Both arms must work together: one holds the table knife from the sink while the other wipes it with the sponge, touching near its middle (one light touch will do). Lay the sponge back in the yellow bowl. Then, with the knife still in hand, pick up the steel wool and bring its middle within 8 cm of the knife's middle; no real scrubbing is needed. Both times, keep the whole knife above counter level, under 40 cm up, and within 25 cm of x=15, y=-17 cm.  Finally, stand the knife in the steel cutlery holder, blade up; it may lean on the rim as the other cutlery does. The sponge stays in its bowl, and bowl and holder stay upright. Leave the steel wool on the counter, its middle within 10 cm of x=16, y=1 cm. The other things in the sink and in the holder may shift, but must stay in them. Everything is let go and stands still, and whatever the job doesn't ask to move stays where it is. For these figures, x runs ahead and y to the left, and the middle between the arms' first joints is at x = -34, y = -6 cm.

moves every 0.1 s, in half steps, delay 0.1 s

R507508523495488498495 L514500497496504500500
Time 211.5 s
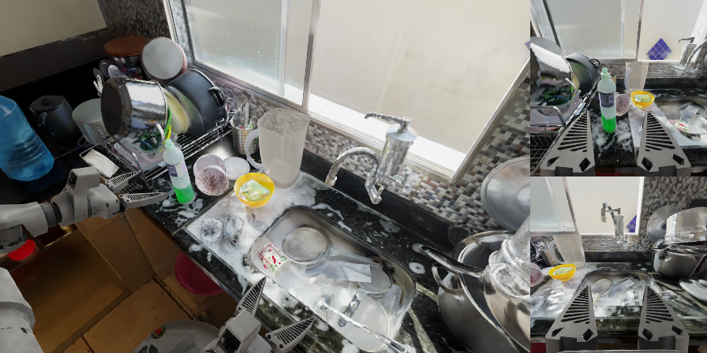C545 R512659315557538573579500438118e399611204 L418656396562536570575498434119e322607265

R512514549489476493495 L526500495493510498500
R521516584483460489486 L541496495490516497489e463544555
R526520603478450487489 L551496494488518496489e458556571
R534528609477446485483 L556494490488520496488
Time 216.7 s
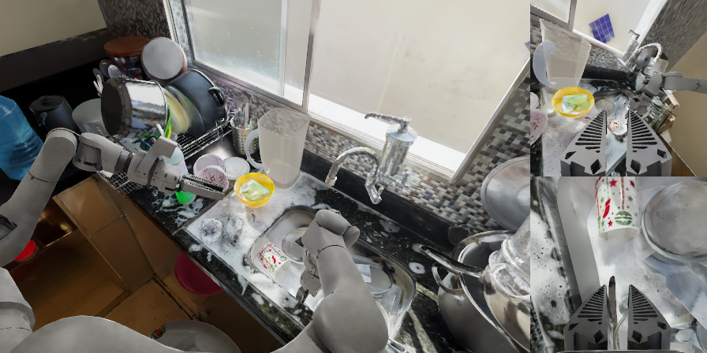C545 R531724340489599493578513561049e520610272 L469655386591542496518452414048e331643345

R498504501
R498504501
R498504501
R497506499
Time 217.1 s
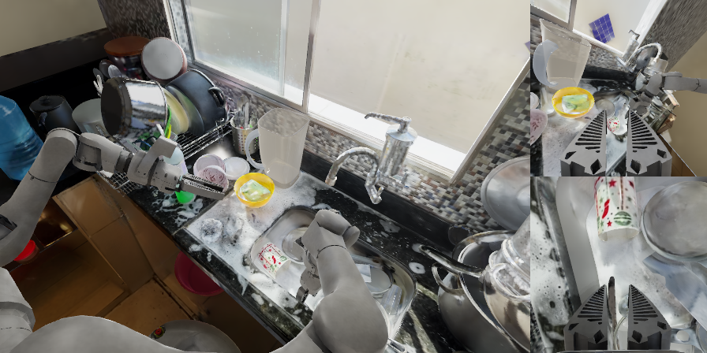C545 R531725340489599493579513560049e520610272 L469655386591542496518452414048e331643345

R497506499
R499506498e504490505
R497506499e504490505
R500500500
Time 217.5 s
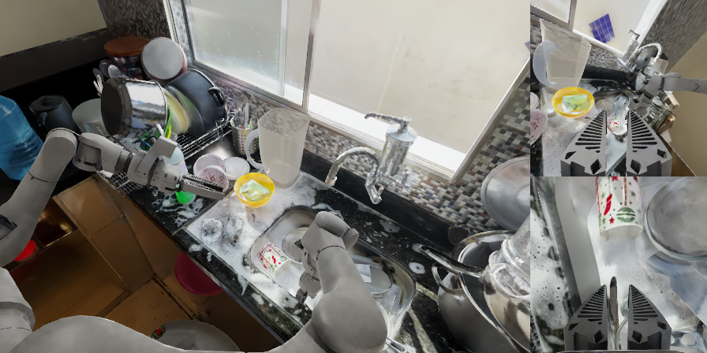C545 R530726339488599492578514561049e520610272 L469655386591542496518452414048e331643345

R500500500
R503496503
R504496505
R503496503
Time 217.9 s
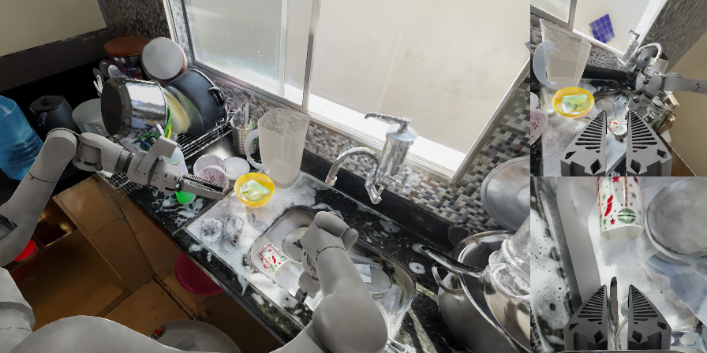C545 R530726339488599493578514561049e520610272 L469655386591542496518452414048e331643345

R503496503
R504496505
R504496505500502500500
R505496502501504497486
R503496503501506497486
R503498501501506497481
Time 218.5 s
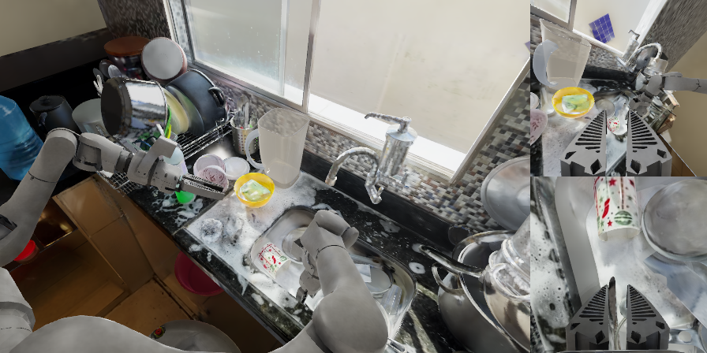C545 R532725340490599494580512559031e520610272 L469655386591542496518452414048e331643345

R500500500500506500488
R499502498500504500494
hold
R497504499
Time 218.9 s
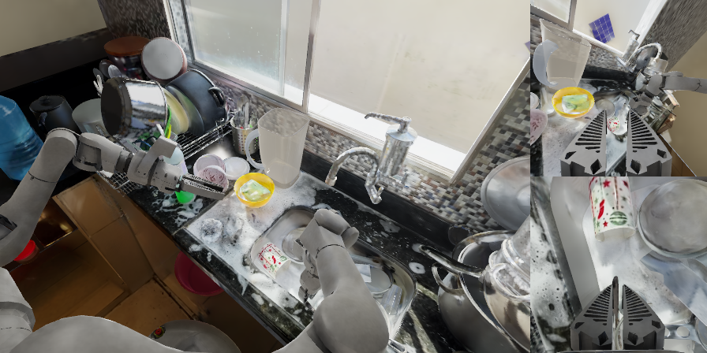C545 R532724340490599494581512557021e520610272 L469655386591542496518452414048e331643345

R497502499
R497502499
hold
hold
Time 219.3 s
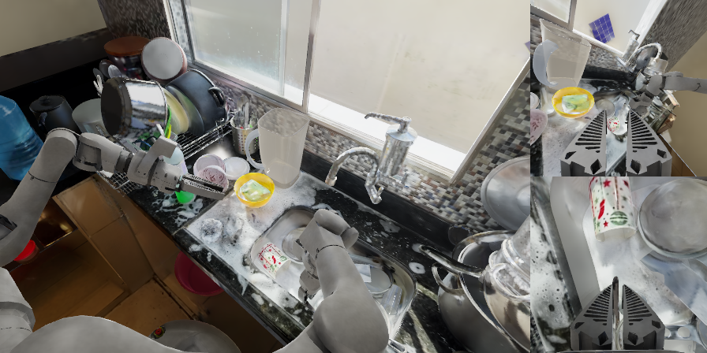C545 R532725340490599494581512557021e520610271 L469655386591542496518452414048e331643345

hold
hold
hold
R497496497503502497500
R494492496505504492500
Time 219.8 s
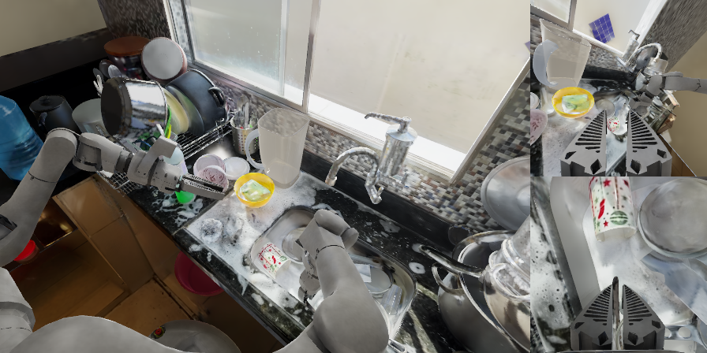C545 R531724340492600496582509556021e520611269 L469655386591542496518452414048e331643345

R490494491507504489505
R490500491507504489505
R492502490504502494500
R495502493
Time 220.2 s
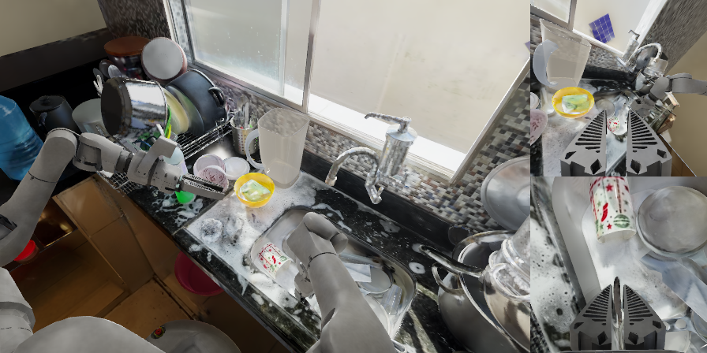C545 R530724339498600500584502555025e520611266 L469655386591542496518452414048e331643345

hold
hold
hold
R499502498500494500500
R499504498500490500500
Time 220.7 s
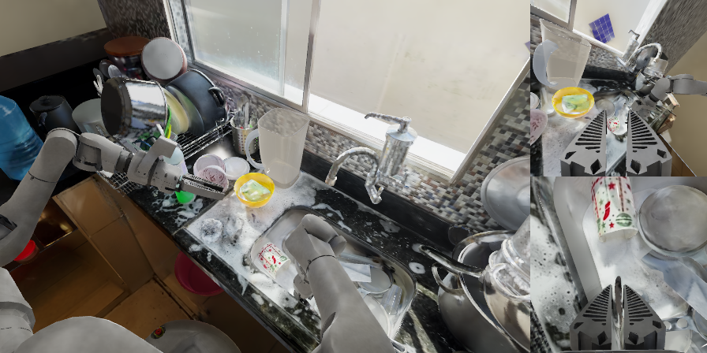C545 R530724339498600500583502556025e520611264 L469655386591542496518452414048e331643345

R501504497500492500500
R501504497
R500506496
R500506496
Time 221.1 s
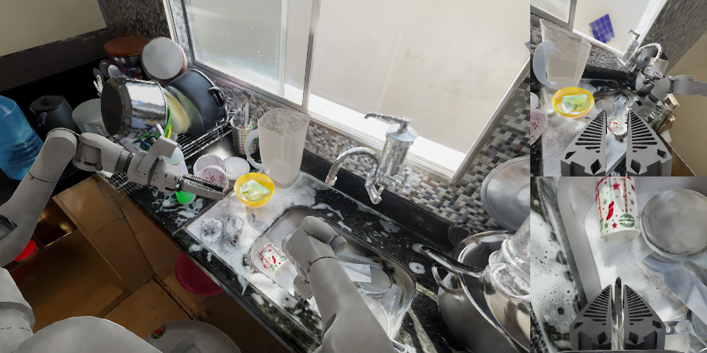C545 R530724339497600500581502558025e521611264 L469655386591542496518452414048e331643345

R500506496
R500500500
hold
hold
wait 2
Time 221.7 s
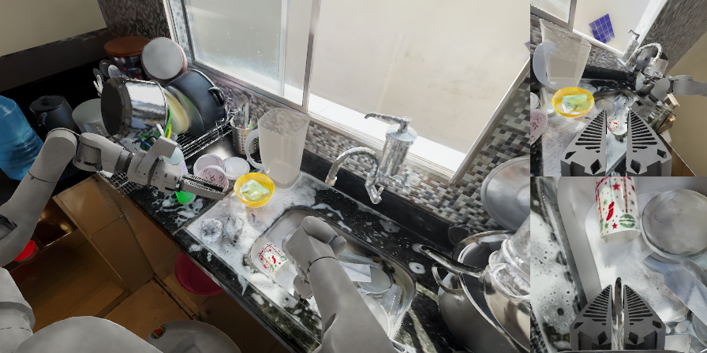C545 R530724339497600500581502558025e521611264 L469655386591542496518452414048e331643345

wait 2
R503502497
R504502494
R503502497
hold
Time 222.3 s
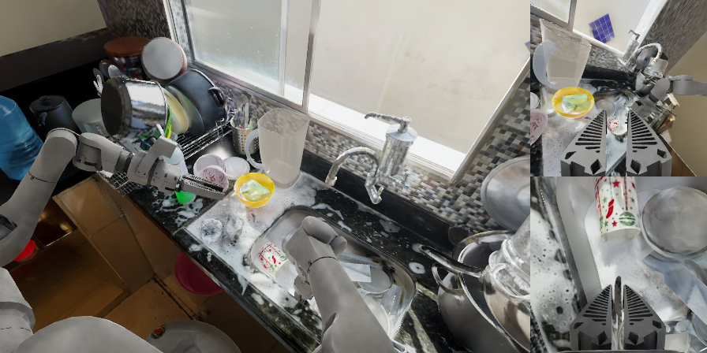C545 R530724339498600500581502558025e521611264 L469655386591542496518452414048e331643345

hold
hold
hold
hold
hold
hold
hold
hold
hold
hold
R500502500
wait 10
R500502500
hold
hold
